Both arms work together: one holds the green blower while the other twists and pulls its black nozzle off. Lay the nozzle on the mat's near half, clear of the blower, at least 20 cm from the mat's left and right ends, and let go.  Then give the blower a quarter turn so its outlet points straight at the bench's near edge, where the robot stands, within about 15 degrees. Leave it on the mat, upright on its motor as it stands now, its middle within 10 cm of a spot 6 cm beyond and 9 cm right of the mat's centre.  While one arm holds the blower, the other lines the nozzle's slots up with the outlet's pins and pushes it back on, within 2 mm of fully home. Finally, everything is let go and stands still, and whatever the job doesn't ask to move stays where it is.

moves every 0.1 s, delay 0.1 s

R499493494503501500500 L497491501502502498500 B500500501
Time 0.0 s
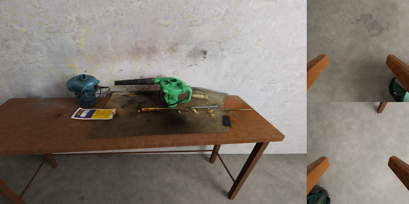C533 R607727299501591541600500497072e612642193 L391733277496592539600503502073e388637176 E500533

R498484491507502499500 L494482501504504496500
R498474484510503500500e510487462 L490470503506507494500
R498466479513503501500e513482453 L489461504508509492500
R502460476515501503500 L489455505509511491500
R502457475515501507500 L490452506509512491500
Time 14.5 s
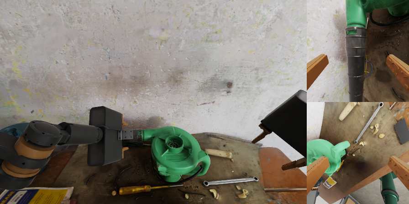C533 R573579311478594526561534428072e653492254 L477595341529570565507566425073e390505285 E500533

B509498500
hold
hold
hold
hold
E500611
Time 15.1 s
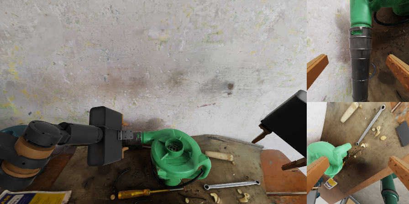C533 R574579310478594526561534428072e654492254 L478594340529570565507566425073e391504284 E500535

E500611
E500568
E500517
hold
hold
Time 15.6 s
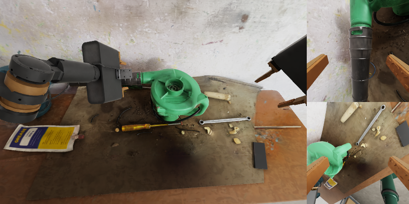C556 R573574306478594526561534428072e652487251 L477590336529570565507566425073e390499279 E500555

R500501502e498500502
R499501509498503498500e491498508
R497502517497506497500e481496516
R493503524497507496500e472494522
R490503529495509494500e463494527
R484503531495510494500e454496531
R475503531495511494500e448498532
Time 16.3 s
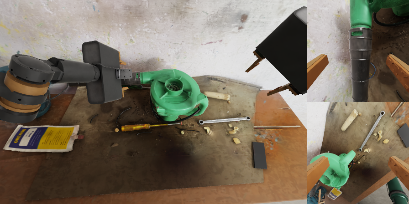C556 R570575318488597522553525419072e639485260 L477590336528570565507566425073e390499279 E500555

R468504529494511494500e442501531
R460504525494511496500e438504529
R453504519495511497500e437507524
R448505513495510498500e436510520
R444505506494508499500e437513516
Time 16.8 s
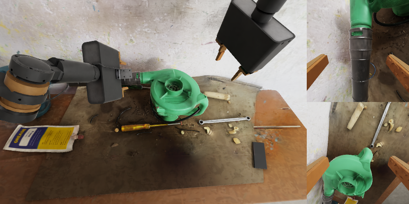C556 R551576331500599513535512407072e609486274 L477590336528570565507566425073e390499279 E500555

R443505500494507500500e440515511
R445505495495506501500e446515506
R451504492495505501500e453514503
R459503490496504501500e462513501
R468503491497502501500e472510499
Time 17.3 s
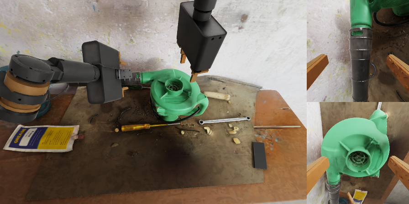C556 R524578329500600503523503403072e581493278 L477590336528570565507566425073e390499279 E500555

R481502494e483506499
R493501498e493503500
hold
hold
hold
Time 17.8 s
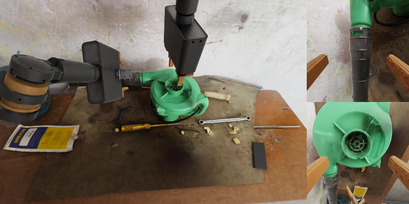C556 R517579327500600501522501403072e574495278 L477590336528570565507566425073e390500279 E500555

hold
R501503502499501500500 L501503501499501500500
R503507503 L502506501499503500500
R503507503 L502506501
R502507501e496499497 L503507503
R501508501e495498497 L503507505500501499500
R502507502 L503507504
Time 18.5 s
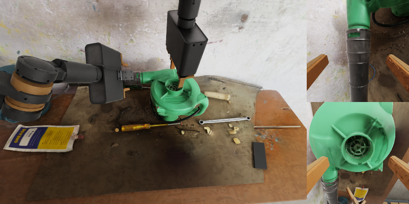C556 R518583328500600499521499402072e574496279 L478592337531571564505566425073e390502281 E500555

R500507500 L502507504
R500508500 L502507505
R500508500 L502506505
R500508500 L503506505
R500507500 L503506504
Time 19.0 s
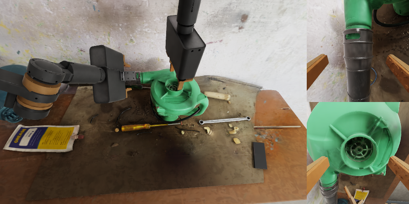C556 R518586328499600500521500402072e574497279 L479595340531571564505566425073e391505283 E500555

R500506500 L502505504
R500505500 L502504504
R500505500 L501504503
R500505500 L501504503
R500505500 L502503503
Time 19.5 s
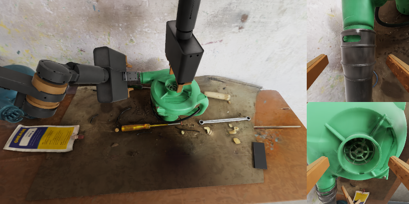C556 R518589328499600500521500402072e574498280 L480598342531571564505566425073e392507284 E500555

R500504500 L502503502
R501503500 L501503502
R500503500 L501503502
R500503500 L501502502
R500502500 L501502501
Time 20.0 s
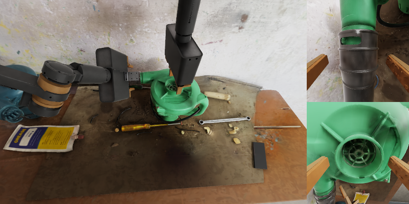C556 R518591328500600500521500402072e574499280 L481599343531571564506566425073e393508285 E500555

R500502500 L500502501
R500502500 L500502502
R500503500 L501501502
R500503500 L501502501
R500502500 L501502501
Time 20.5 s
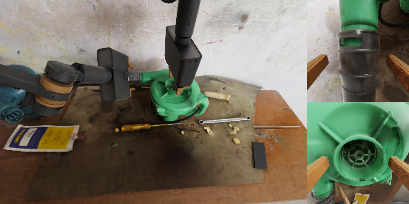C556 R518592328500600500521500402072e573499280 L481600344531571564505566425073e393509285 E500555

R500502500 L500502502
R500502500 L500502502
R500502500 L501502501
R500502500 L501502501
R500502500 L501501501
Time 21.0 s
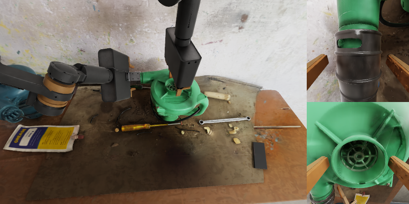C556 R518593328500600500521500402072e573499280 L482601344531571564505566425073e394510286 E500555

hold
hold
hold
hold
R500500500500500500460 L500500501500500500460
R500501500500500500460 L500500501500500500460
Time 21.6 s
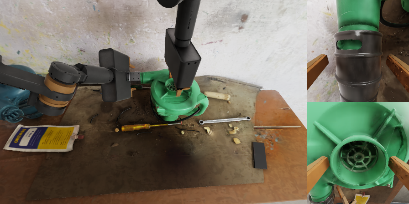C556 R518593328500600500521500402067e573500281 L482601345531570564505566425068e394510286 E500555

R500500500500500500460 L500500500500500500460
R500500501500500500460 L500500500500500500460
R500500500500500500460 L500500500500500500460
R500500500500500500460 L500500500500500500460
L500500500500500500460
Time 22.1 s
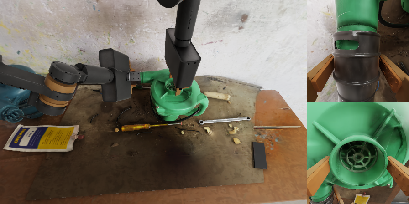C556 R518593328500600500520500402062e573500281 L482601345531571563506565424051e394510286 E500555

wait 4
L500500500495500500490
L500501500490500500490
L500499500487500499490
L500498500485500499490
L499497502485500499490
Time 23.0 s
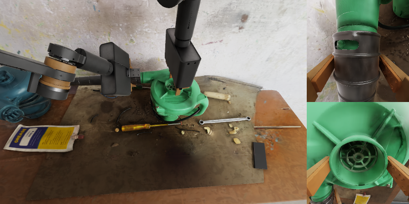C556 R518593328500600500520500402062e573500281 L482601344532580551506552415051e397504283 E500555

L500498502484500499490
L502500500483500499490
L502501500483500498490
L502501500483500498490
L501501500483499498490
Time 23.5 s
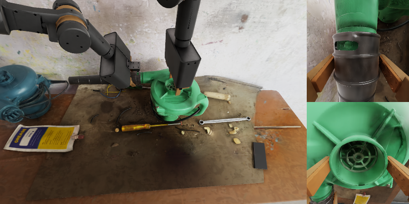C556 R518593328500600500520500402062e573500281 L482601344533591524505523403051e397512287 E500555

L502501500487499498490
L501501500491500499490
L499500500495500500490
hold
L498500500
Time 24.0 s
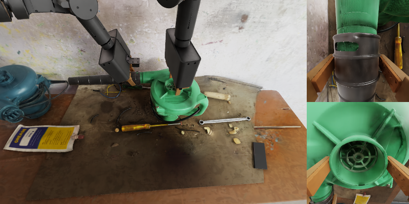C556 R518593328499600500520500402062e573500281 L482601344535593507506505400051e398522291 E500555

L497500500
L497500500
L498500500
L497500500
L498500500
hold
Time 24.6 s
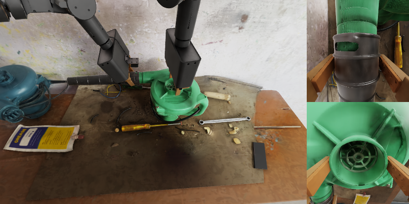C556 R518593328499600500520500402062e573500281 L481601344535593507506505400051e397521291 E500555

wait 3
L495500500
L490501500
L488500500
L488500500
L491496495501500500490
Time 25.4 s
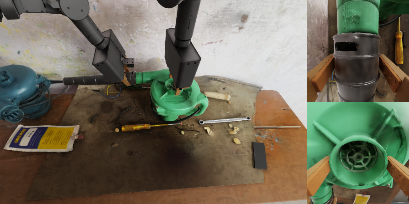C556 R518593328499600500520500402062e573500281 L477602344535593507506506400051e394521290 E500555

L494492491
L496486483504500500490
L498482476507500500490
L499476467510500500490
L500473462512500500490
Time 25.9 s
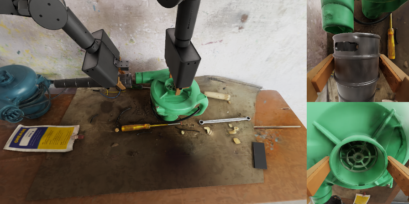C556 R518593328499600500521500402062e573500281 L475596335534593514506513401051e386512285 E500555

L500472461513501501490
L501472461513500501490
L503474463512500501490
L503476466511501502490
L502481473509501501490
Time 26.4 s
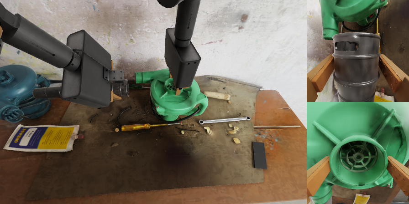C556 R518593328499600500521500402062e573500281 L476582315534588535507535406051e383491270 E500555

L502485478508500501490
L501492488504500501490
L501497497
hold
hold
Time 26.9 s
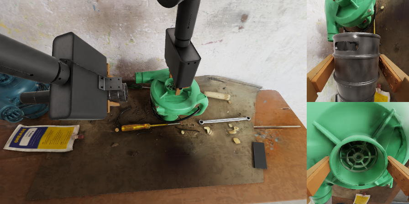C556 R518593328499600500521500402062e573500281 L477577307533585542506542410051e386483263 E500555

hold
L501505500e502503504
L504520500499500503490e512511515
L508539497498499507490e525523529
L515555492498499509490e536537540
L524564486498501508490e544550545
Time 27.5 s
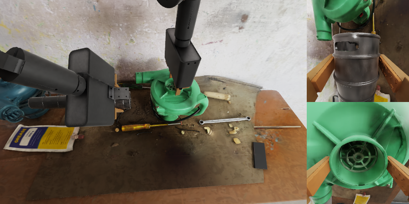C556 R518593328500600500521500402062e573500281 L479588307526587542504542409051e393490271 E500555

L534568477498502506490e550562544
L543566466498502502490e553572538
L552559456499502498490e553578528
L556548449499501494490e552578517
L555536445498500490490e546572506
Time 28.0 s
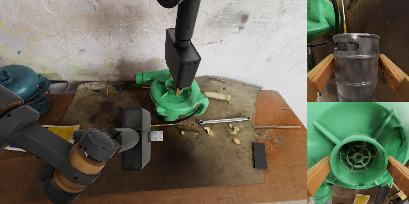C556 R518593328500600500520500402062e573500281 L500619293523588541501542409051e418522289 E500555

L549523449497500489490e537561499
L538513458497500491490e528546495
L523506474498499495490e518527495
L509503489e507510498
L502501497
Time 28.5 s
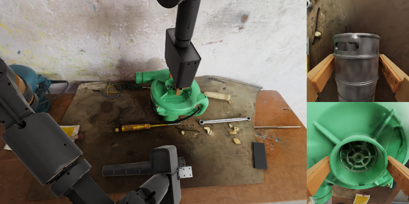C556 R518593328500600500521500402062e573500281 L520628274535585539508539408051e433547290 E500555

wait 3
L500501500
L500502500
L500502500
L500502500
L500502500
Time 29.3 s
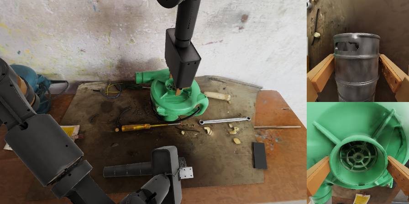C556 R518593328500600500521500402062e573500281 L520629274535585539508539408051e434548289 E500555

L500503500
L500503500
L500503500
L500503500
L500503500
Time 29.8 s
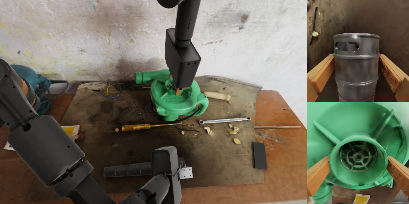C556 R518593328500600500521500402062e573500281 L520630274535585539508539408051e434549289 E500555

L500502500
L500502500
L500503500
L500503500
L500500500
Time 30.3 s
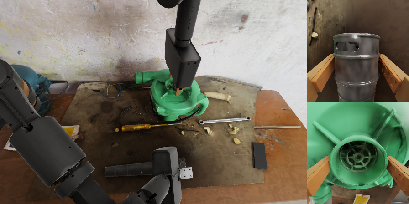C556 R518593328500600500521500402062e573500281 L520630274536584540508540409051e434549289 E500555

L500500500
L500500500
L500499500
L500498500
hold
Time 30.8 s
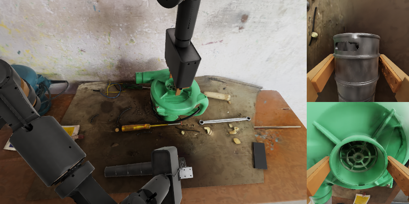C556 R518593328500600500521500402062e573500281 L520630274535585540509539408051e434549289 E500555

hold
hold
L500501500500500500514
L500500500500500500512
L500500500500500500510
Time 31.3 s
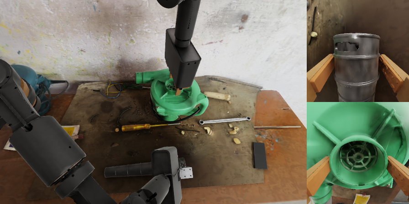C556 R518593328500600500521500402062e573500281 L520630274535585539509539408057e434549289 E500555

hold
hold
hold
L498494498496500500508
L495488497493501499508
L495487499489501498500
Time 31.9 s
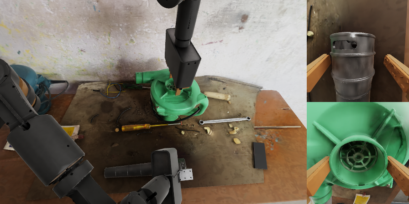C556 R518593328500600500521500402062e573500281 L520629272535586536508535407068e432549290 E500555

L495489500485500499500
L496489502484500499500
L496490503484500498500
L497492504487500498500
L498494503489500499500
